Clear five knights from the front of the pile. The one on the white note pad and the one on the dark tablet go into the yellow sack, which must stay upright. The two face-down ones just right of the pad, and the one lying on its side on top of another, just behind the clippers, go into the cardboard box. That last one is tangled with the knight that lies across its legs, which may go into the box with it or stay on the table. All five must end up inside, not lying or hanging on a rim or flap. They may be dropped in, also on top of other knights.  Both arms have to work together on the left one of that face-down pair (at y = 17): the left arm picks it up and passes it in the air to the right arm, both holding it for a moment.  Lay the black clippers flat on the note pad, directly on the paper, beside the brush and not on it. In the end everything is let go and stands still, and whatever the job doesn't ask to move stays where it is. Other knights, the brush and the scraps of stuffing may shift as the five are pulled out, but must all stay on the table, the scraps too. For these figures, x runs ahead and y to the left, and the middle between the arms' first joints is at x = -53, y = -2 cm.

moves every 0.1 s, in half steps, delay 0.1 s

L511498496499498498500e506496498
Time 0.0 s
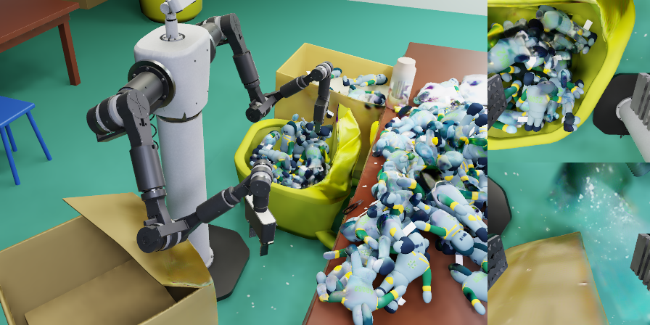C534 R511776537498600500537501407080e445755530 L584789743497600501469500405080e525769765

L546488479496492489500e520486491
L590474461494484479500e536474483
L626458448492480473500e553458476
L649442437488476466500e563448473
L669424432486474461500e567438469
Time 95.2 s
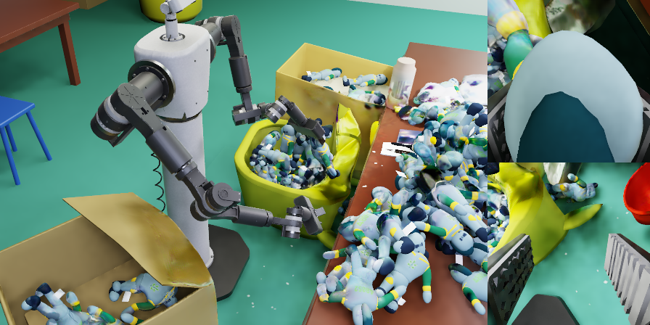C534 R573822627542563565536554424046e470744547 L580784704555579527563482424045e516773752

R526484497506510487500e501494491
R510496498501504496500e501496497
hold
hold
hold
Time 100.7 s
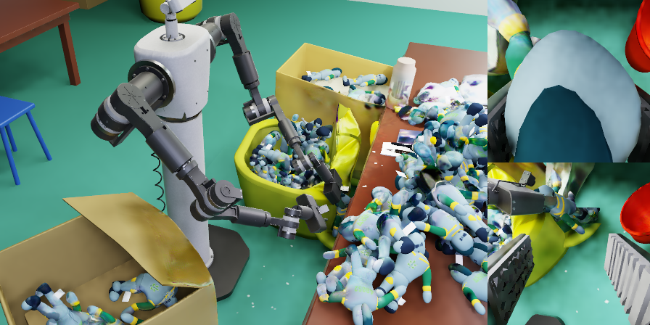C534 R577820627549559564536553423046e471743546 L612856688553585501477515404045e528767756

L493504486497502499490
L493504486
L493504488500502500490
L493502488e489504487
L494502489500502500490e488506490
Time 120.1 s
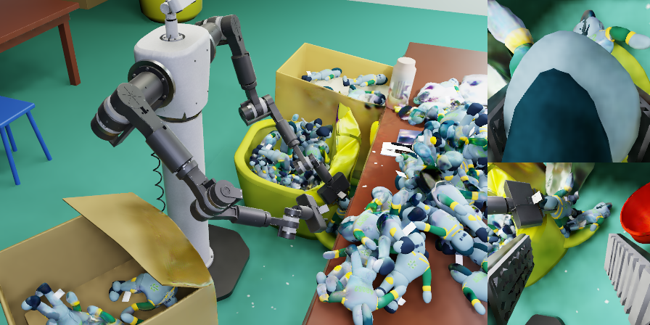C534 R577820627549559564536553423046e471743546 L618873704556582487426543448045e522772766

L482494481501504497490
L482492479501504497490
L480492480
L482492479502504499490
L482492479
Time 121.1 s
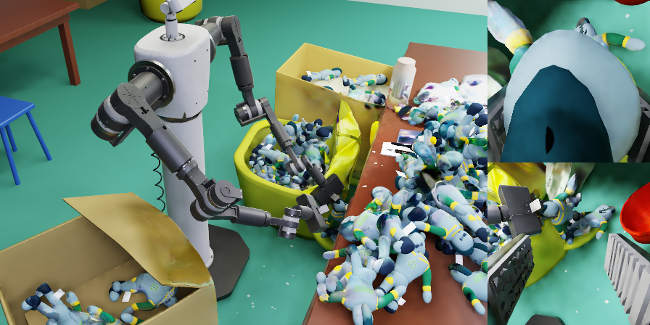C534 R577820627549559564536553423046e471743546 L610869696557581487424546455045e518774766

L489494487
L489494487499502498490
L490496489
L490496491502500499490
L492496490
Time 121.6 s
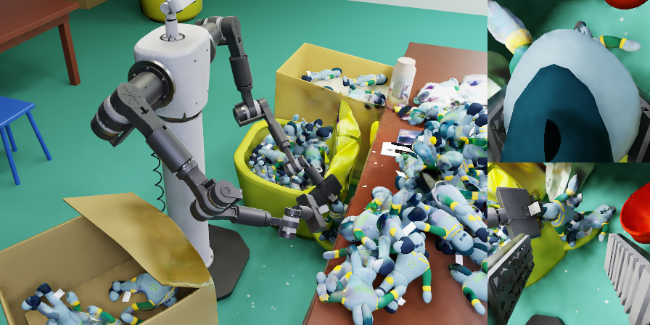C534 R577820627549559564536553423046e471743546 L608867693558580487424548457045e516775766

L492496490500502500490
L493496492
L495498493
L495498493
L494496494500500500490
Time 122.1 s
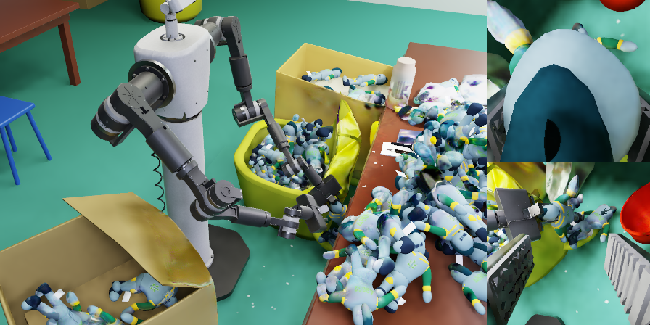C534 R577820627549559564536553423046e471743546 L606866691558580487424548457045e516775765

L496496495
L496498495501502497490
L496498495
L497500497
L499498496
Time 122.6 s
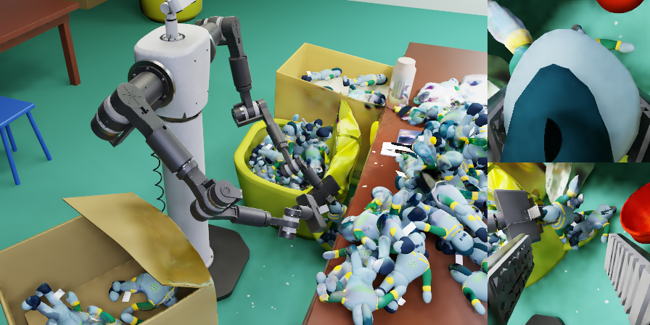C534 R577820627549559564536553423046e471743546 L605866690559580486424549458045e515776765

L497498497
L496498495
L496498495
L496498495
L497498497
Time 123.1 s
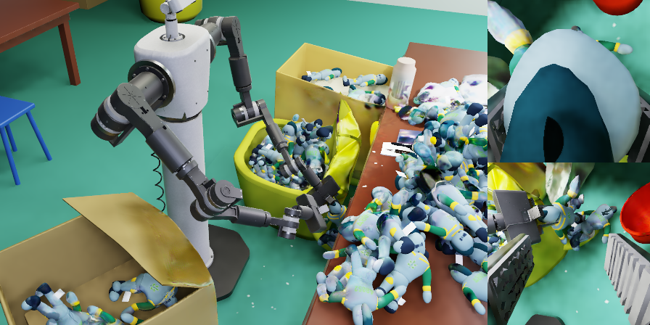C534 R577820627549559564536553423046e471743546 L604865688559580486423549458045e515776764

L497498497
L499498496500502500490
L499498496
hold
hold
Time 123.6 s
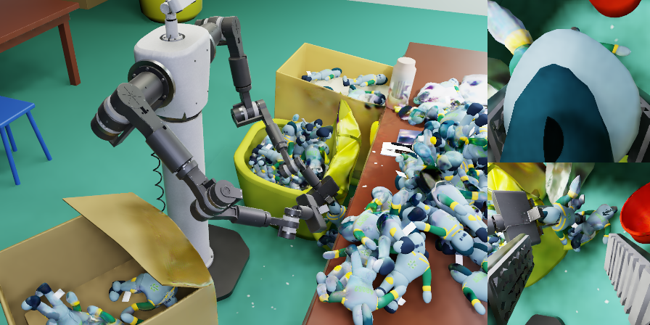C534 R577820627549559564536553423046e471743546 L603865687559580485423549459045e515776764

hold
hold
hold
L493504492506510498490
L488508483511520496490
L487510481514522497490
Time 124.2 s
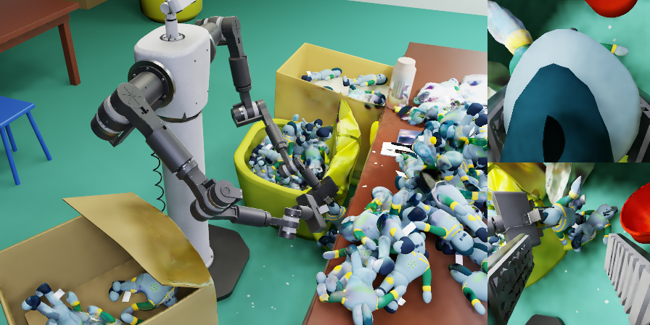C534 R577820627549559564536553423046e471743546 L602865685559579484421552467045e515776764

L487510481512522498490
L487510481511522496490
L488508485511520496490
L492504490506512500490
L490504491506510500490
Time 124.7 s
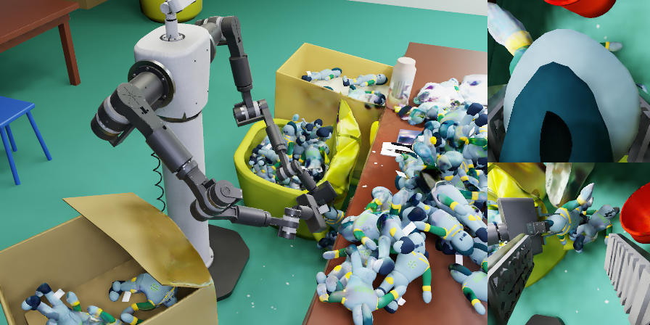C534 R577820627549559564536553423046e471743546 L599867681558580482418556487045e517775763

L490504489508514497490e488504491
L490506489506514498490e485506493
L486506490504510501490
L487502494505510502490
L487502494504508501490
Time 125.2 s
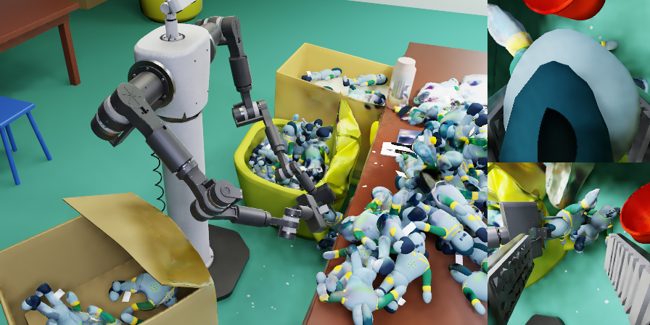C534 R577820627549559564536553423046e471743546 L596868678556580480418557501045e516775762

L490502495504506499490e488506496
L490502495503506501490e484506497
L488502496501504504490
L489500498501504502490
L491500499
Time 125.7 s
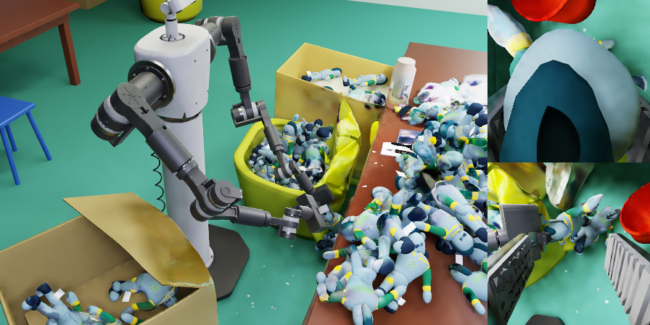C534 R577820627549559564536553423046e471743546 L594868677554581479418557507045e514776762

L491502499501502502490
L493502498503504501490
L496500499e489506498
L496500499e486506497
L491502499501502502490
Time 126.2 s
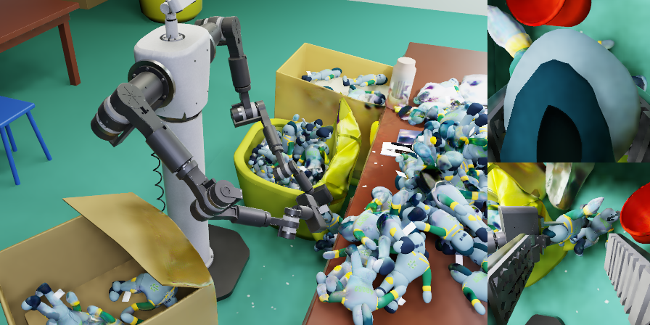C534 R577820627549559564536553423046e471743546 L593868677554581478418557510045e514776763

L493500498
L496500499
L494502500501502502490
L494502500
L496500499
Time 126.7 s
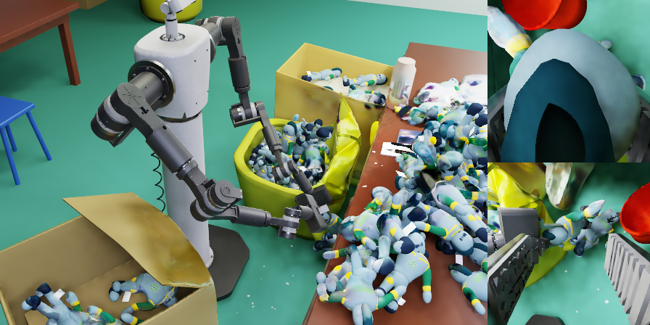C534 R577820627549559564536553423046e471743546 L591868676552582477418556512045e513777763

L496500499501502502490
L494500500
L496500499500502500490e487506498
L496502499e483506495
L496502499
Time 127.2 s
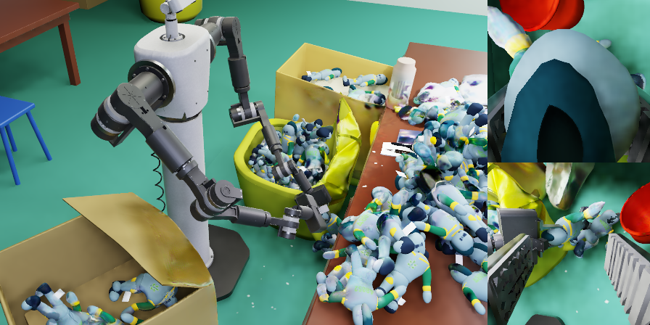C534 R577820627549559564536553423046e471743546 L590868677552583477418555515045e512777763

hold
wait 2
L488500496
L479500490
L474500488501498502490
L474500486
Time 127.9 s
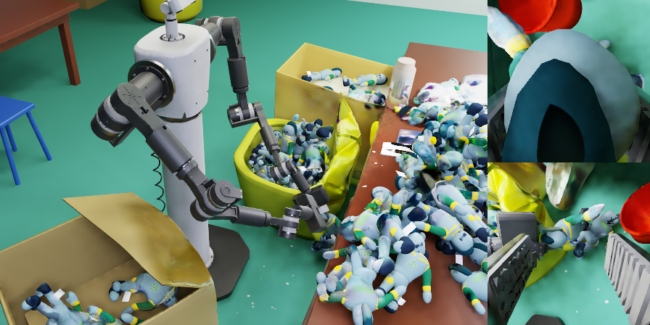C534 R577820627549559564536553423046e471743546 L587868675551583478418555514045e510778763

L474500488
L475500490499500503490
L473502491
L474502492
L473504497499502503490
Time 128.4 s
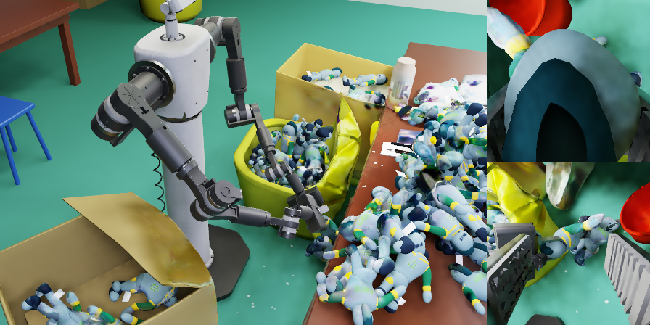C534 R577820627549559564536553423046e471743546 L580869673550584478417553513045e506779762

L473506501
L474508505496504501490
L476510509
L479510512498504501490
L477508508
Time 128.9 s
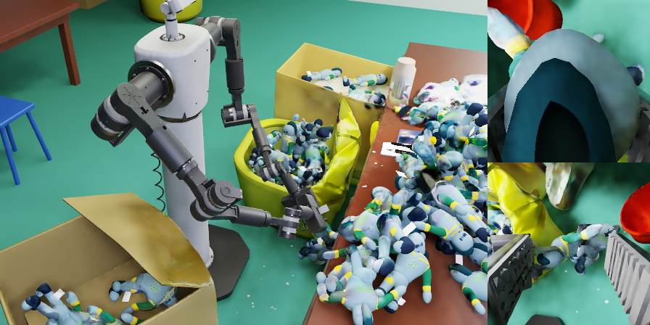C534 R577820627549559564536553423046e471743546 L574870674548584474416552514045e502781766

L486506507e481506507
L487506505499504503490e481506507
L486506507
L486506507
L488506507498502501490
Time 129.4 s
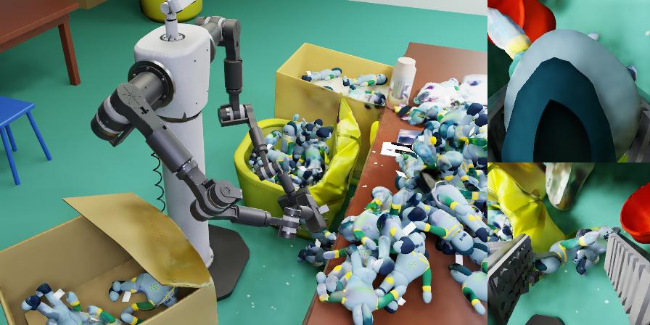C534 R577820627549559564536553423046e471743546 L570872675547584473416552516045e499783768

L488506507
L488506509498502501490
L487506505
L489506506
L491504503498502501490
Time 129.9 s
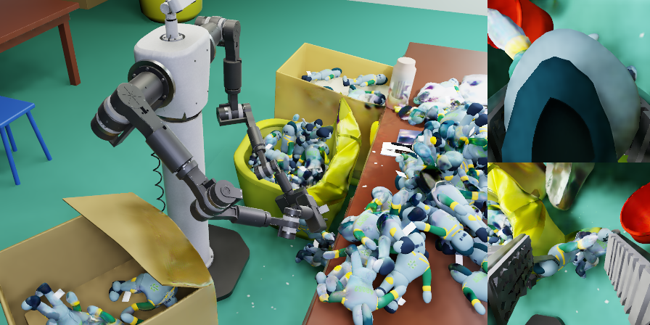C534 R577820627549559564536553423046e471743546 L568872676546583470416552516045e497783771

L491504503
L492504507
L491504505
L492504503
L494504502499500503490
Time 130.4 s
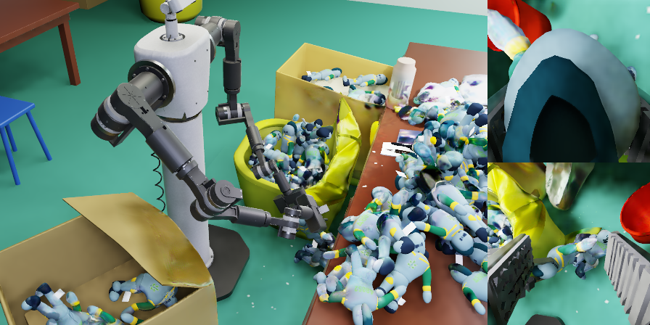C534 R577820627549559564536553423046e471743546 L566872676546583468416552516045e496784773

L495504504
L497502503
L495504504e487504500
L494504502498502501490e486504503
L492504503
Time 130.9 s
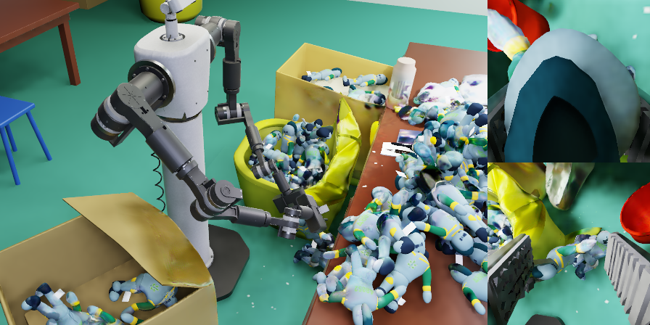C534 R577820627549559564536553423046e471743546 L565873677545583467416552517045e495784773

L494504506
L493504505
L495504504
L494504502
L494504502
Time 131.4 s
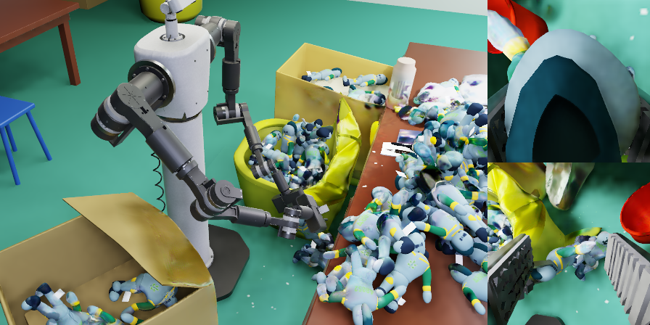C534 R577820627549559564536553423046e471743546 L564873677545583467416552517045e493784774

L495504504
L495502504
L496502501
hold
hold
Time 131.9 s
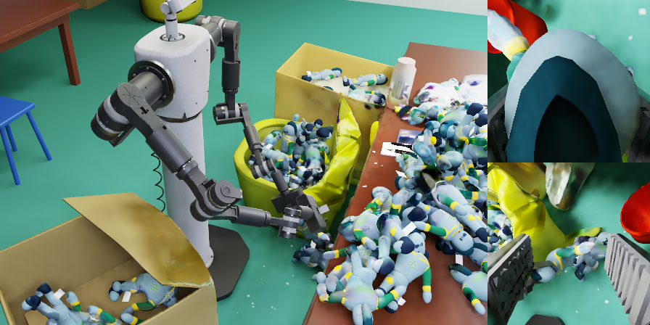C534 R577820627549559564536553423046e471743546 L563874677545583467416552517045e494784776

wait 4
L498480507499502503490
L498458513499504504490
L502450518501506504490
L503448514499506504490
L497454510503516503490
L488464507509526501490
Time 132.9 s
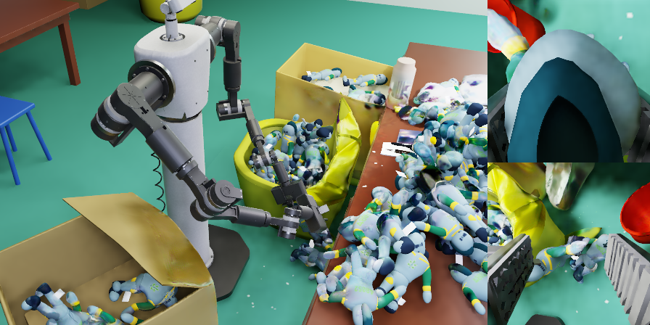C534 R577820627549559564536553423046e471743546 L561863681537586465414546523045e498783782

L482482502513530500490e524492513
L480496497513532500490e513496500
L487498494506518500490
L490498495506516500490
L482504496509524501490
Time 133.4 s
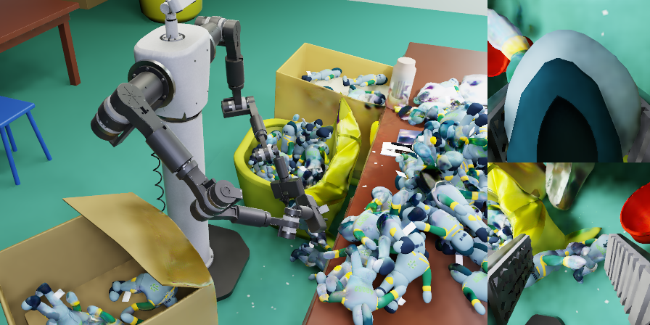C534 R577820627549559564536553423046e471743546 L556862681528590466422542546045e503781785

L486502497508522499490e491504488
L490502497508518499490e477510483
L483504494507516502490
L485502493506518500490
L490500495506516498490e491504488
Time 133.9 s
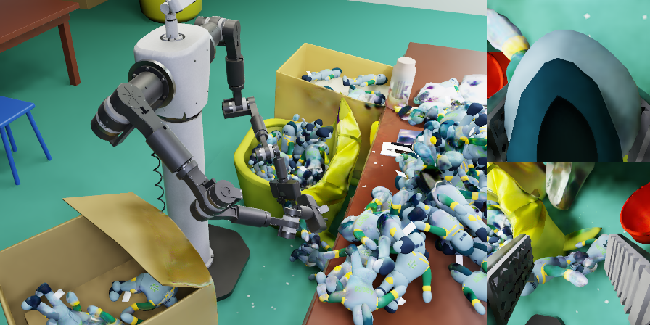C534 R577820627549559564536553423046e471743546 L551862679522592467432538563045e503781782

L491502499506514498490e480508486
L485502495504512501490
L490502495504512501490
L492500496504510501490
L495500498504510501490e482506485
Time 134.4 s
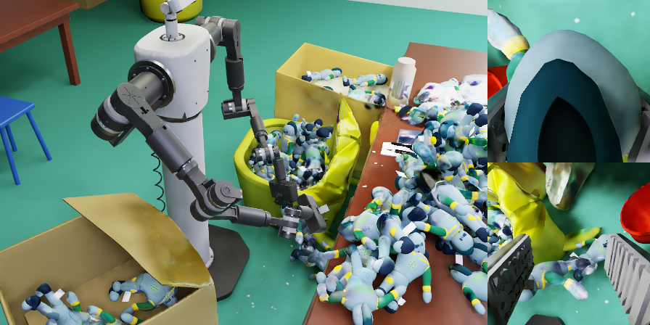C534 R577820627549559564536553423046e471743546 L549863679518593470440535572045e502782780

L495500498504510499490e473510484
L492500495
L492502496503506501490
L496502499503508501490
L497500499502506499490e486504490
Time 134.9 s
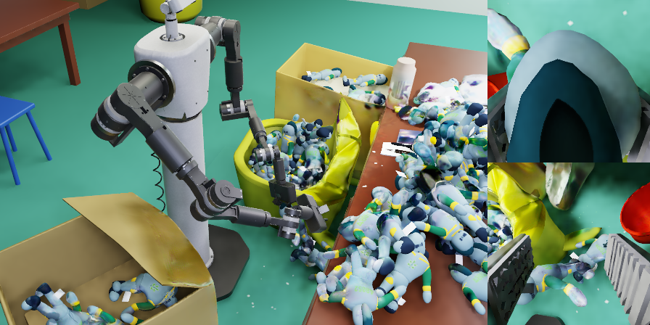C534 R577820627549559564536553423046e471743546 L547863678516594471445533576045e500782778

L497500499502506499490e479506489
L494500496502504499490
L497500497502506499490
L496500499503506501490
L498500501502506499490
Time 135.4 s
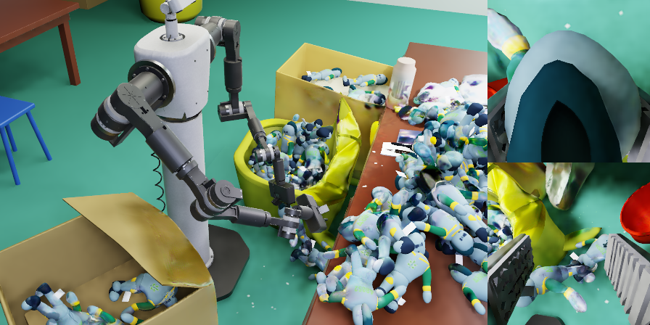C534 R577820627549559564536553423046e471743546 L546863678515595472448531580045e498783776

L497500499502506499490e486504492
L496502499502506499490e483504489
L492502496503504501490
L496500499503506501490
L499500498
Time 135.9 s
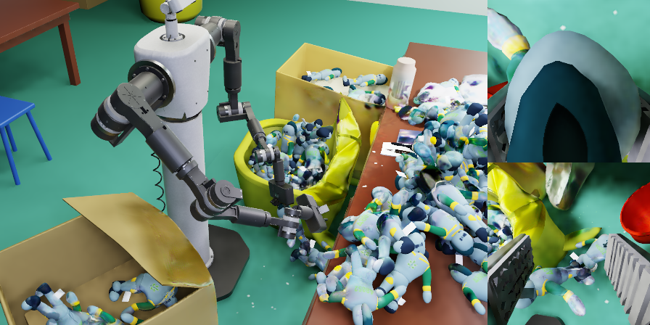C534 R577820627549559564536553423046e471743546 L545864678513596474452529583045e497783775

hold
Le490502495
Le490502495
hold
hold
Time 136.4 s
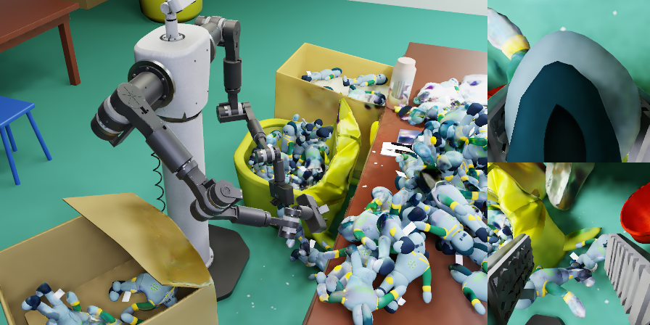C534 R577820627549559564536553423046e471743546 L545864678513596473453530583045e497783774

hold
L497510499502502495490
L495522498504504492490
L492520496502504495490
L495520498502504495490
L495526498504504494490
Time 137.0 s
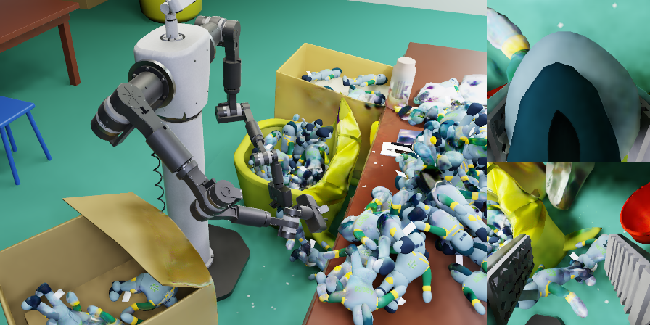C534 R577820627549559564536553423046e471743546 L545868678517595475458530585045e495784773

L493520498e478504487
L493520498502504495490e474506486
L492526496502504493490
L493522498502502495490
L494520500502502495490
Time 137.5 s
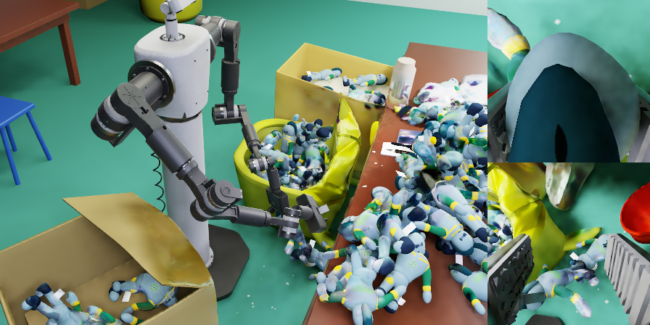C534 R577820627549559564536553423046e471743546 L544874678522595477462530588045e491785770

L490524502502504495490
L491520503
L489512510500498500490e478504499
L487508517499494503490e471506508
L487508516
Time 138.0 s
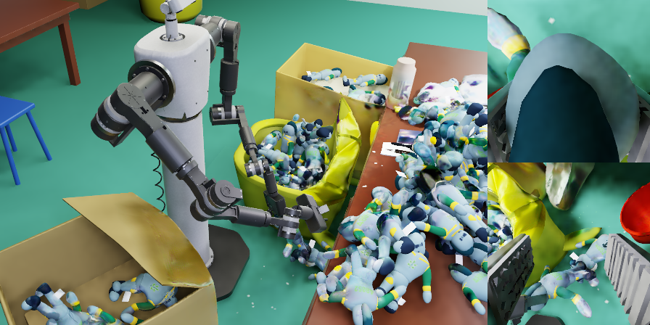C534 R577820627549559564536553423046e471743546 L541878679524595478463530588045e488785771

L489502517499494503490
L487498524496492506490
L489500521498494505490
L491500522498494505490
L489498521496492508490
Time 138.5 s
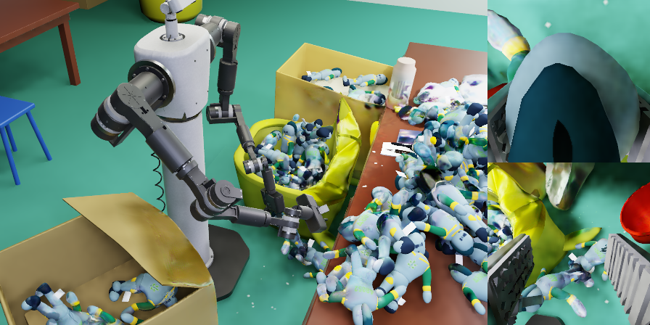C534 R577820627549559564536553423046e471743546 L538877683521595476457531585045e484786775

L489498523498494507490
L492498518498494505490
L492498518497494503490
L492498518498494505490
L493498515499496504490
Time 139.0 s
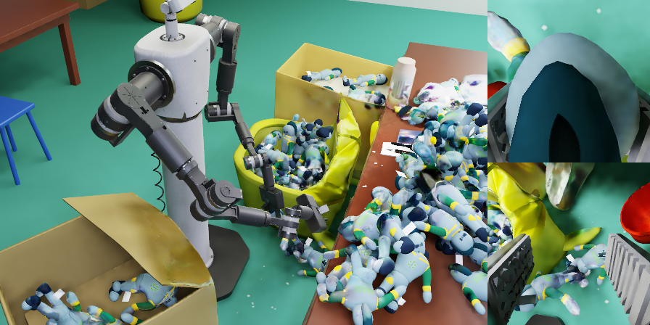C534 R577820627549559564536553423046e471743546 L536876687518595474451531581045e482786779

L495498515499496503490
L494500513499496503490
L494500513499496504490
L493500511499496504490
L495500510499496503490
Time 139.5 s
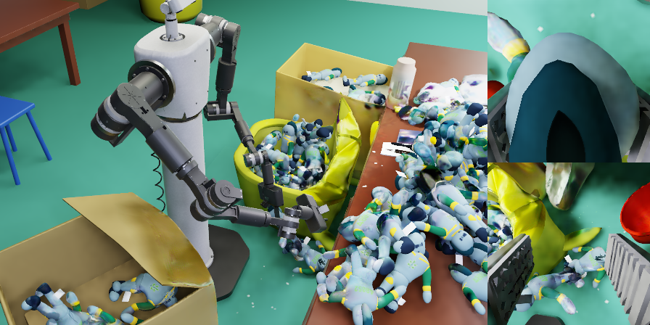C534 R577820627549559564536553423046e471743546 L535875690516595473448531580045e481786782

L495500510
L496500508498498501490
L498500507499496503490
L496500508
L498500507
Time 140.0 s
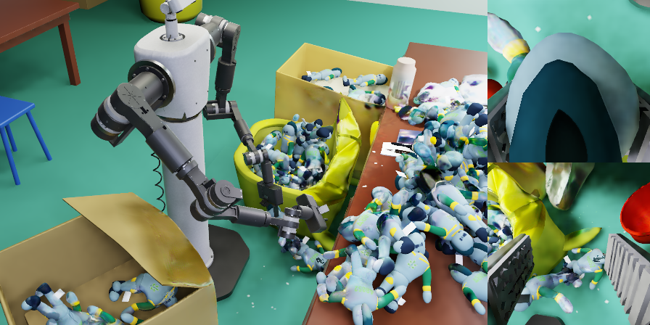C534 R577820627549559564536553423046e471743546 L534875692515595473445531578045e480786784

L498500507499498503490
L498500505
L498500507
L496500506498498501490
L496500506
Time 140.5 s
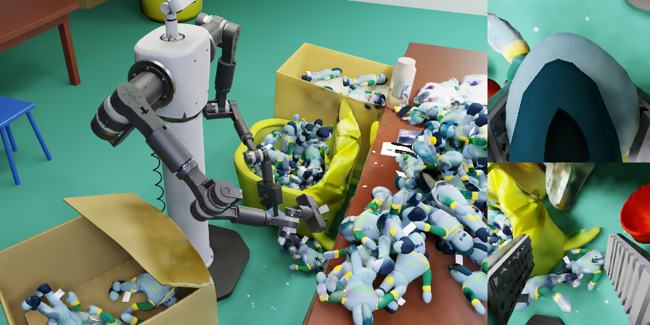C534 R577820627549559564536553423046e471743546 L533875693514595472444531577045e480786785

L496500508
L498500507501498502490
L498500505
L499500504499496503490
L498500505
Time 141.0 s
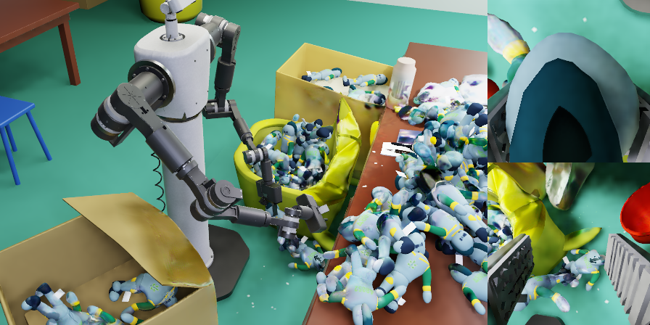C534 R577820627549559564536553423046e471743546 L533875694513595472443530576045e479786786

L498500505
Le506498506
Le508498504
hold
hold
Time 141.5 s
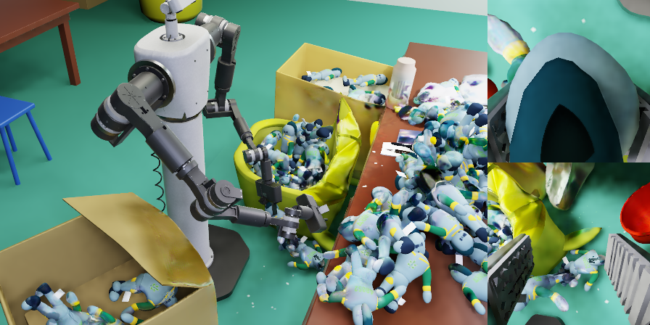C534 R577820627549559564536553423046e471743546 L532875695513595472442530576045e479785788

hold
L489500506
L479500512
L474502516501498502490
L481502511
L481500511
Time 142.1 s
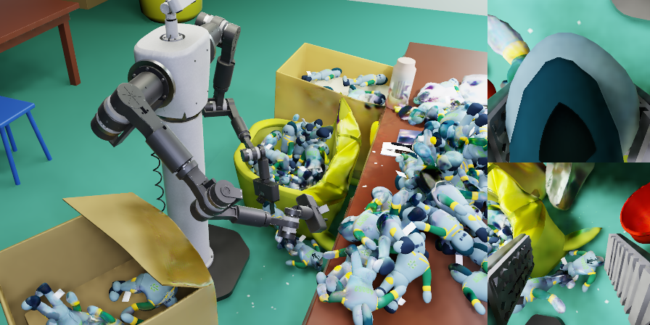C534 R577820627549559564536553423046e471743546 L529875697513595472441530575045e476785790

L477500513501498502490
L471502515
L480500509
L481500511501498502490
L477500513
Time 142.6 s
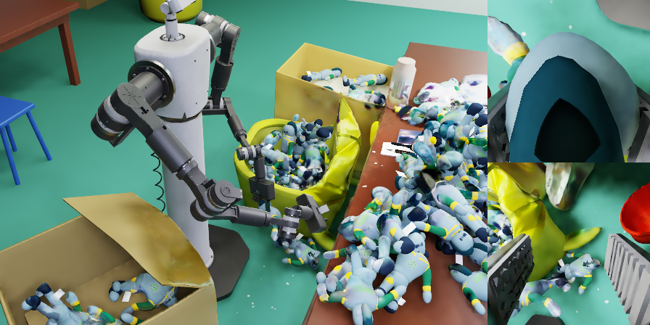C534 R577820627549559564536553423046e471743546 L523875700512596473440529575045e472785793

L473502514501498502490e492496520
L481502511e499498515
L481500513
L477500513501500502490
L473500514
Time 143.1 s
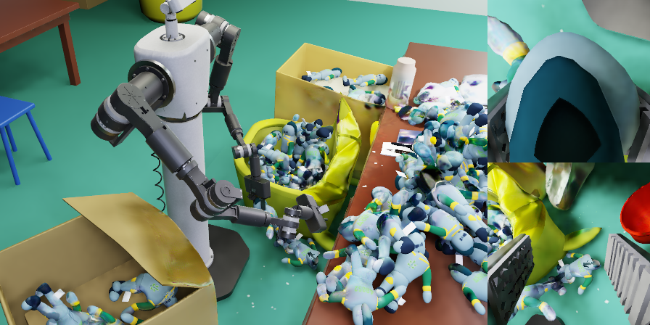C534 R577820627549559564536553423046e471743546 L518875703511596473439528574045e469784796

L483500511
L481500511501498502490
L477500513
L473500514
L480500509501500502490
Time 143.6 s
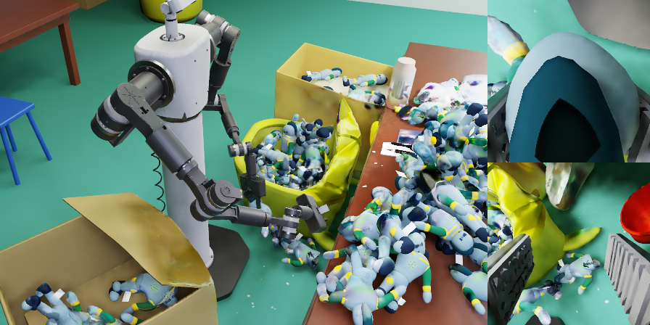C534 R577820627549559564536553423046e471743546 L512875706510596474438527574045e465784799

L481500511
L478500515501498502490
L473500518
L481500511e501496519
L483500512501500502490e508494521
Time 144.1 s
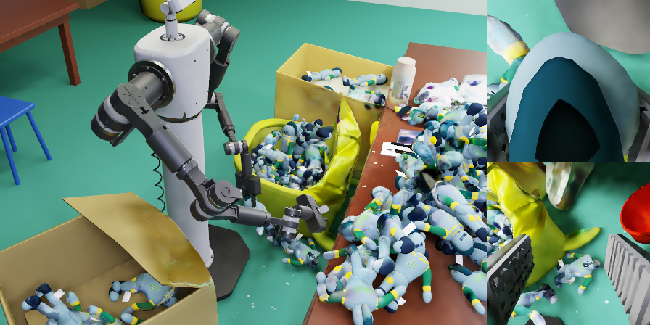C534 R577820627549559564536553423046e471743546 L506875710509596475436525573045e462782803

L483500519
L480500520499500503490
L482500515
L485500516501500502490
L482500519
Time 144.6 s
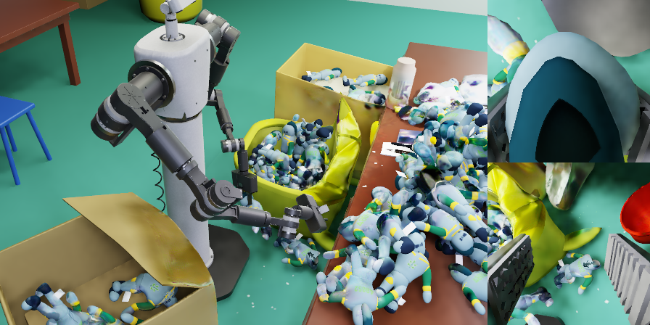C534 R577820627549559564536553423046e471743546 L502874713507596474436524573045e461781807

L480500522501500504490
L485500516e506494517
L488498515
L483498519
L478500523501500504490
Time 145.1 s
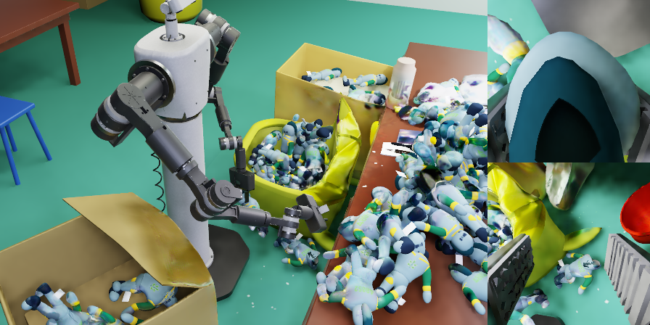C534 R577820627549559564536553423046e471743546 L498874718506597475436523573045e460779812

L485500516
L488500515
L483500519
L478500523501500504490e503490526
L485500516e509492520
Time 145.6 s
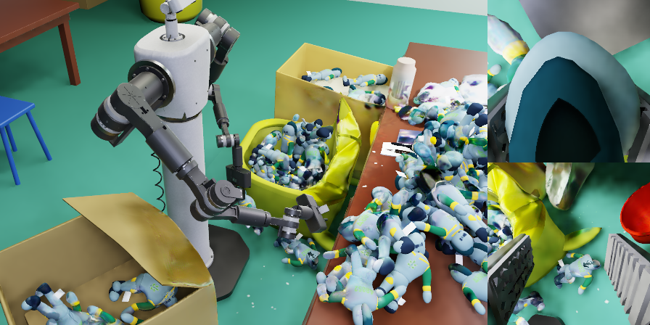C534 R577820627549559564536553423046e471743546 L493874723503597476435520573045e458777816

L489500517
L483498519
L482500519501500502490
L483500517
L487500516501500502490
